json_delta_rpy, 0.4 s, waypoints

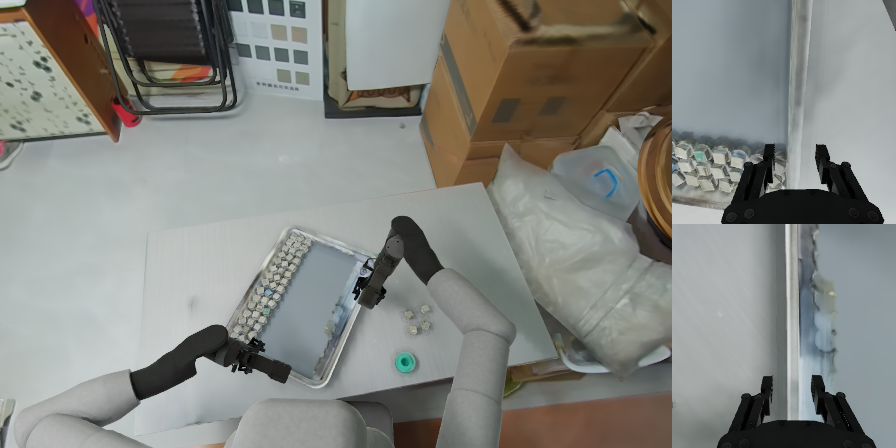R 443 -117 88, -30 32 -90, 39 90 19, 37. L 275 177 85, 12 -15 -98, -91 38 -17, 38. Camera 52 -44 1221, 50 1 -87, 2 -100 0

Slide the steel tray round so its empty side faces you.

{"right": {"position": {"x": 7.9, "y": 6.9, "z": -39.2}, "rotation": {"roll": 0.5, "pitch": -0.6, "yaw": 0.0}, "grip": 0.52}, "left": {"position": {"x": 2.5, "y": -1.9, "z": -44.4}, "rotation": {"roll": 0.9, "pitch": -0.6, "yaw": -0.5}}}
